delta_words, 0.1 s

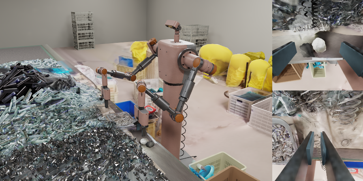R -243 802 1822, 4 100 -8, -37 9 92, 11. L 30 769 1350, -1 100 0, -38 0 92, 78. Camera 844, 0 34 94, 100 0 0

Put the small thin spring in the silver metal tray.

R right 35 up 1 near 56 tipnear 2 ccw 1 tipright 1 close 11 L right 0
